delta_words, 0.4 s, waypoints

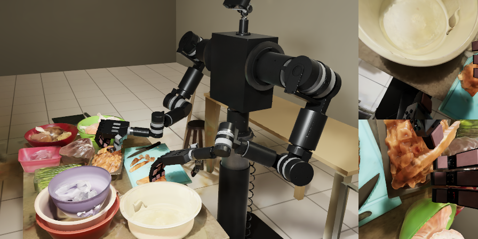R -413 806 1741, -64 58 -51, -65 -4 76, 25, tips -20 94 158, -34 122 151, -39 137 122, -37 156 97. L 25 794 1397, 21 54 81, 81 -56 16, 117, tips -35 -91 163, 57 -215 209, 53 -241 184, 46 -262 153. Base. Camera 926, 0 34 94, 100 0 0

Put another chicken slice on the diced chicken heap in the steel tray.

R right 11 up 29 near 4 tipaway 0 open 7t499500501i499503503m501508507r501508507 L right 0 tipaway 0 open 1t500500500i500500500m501500500r501500500 B500500500
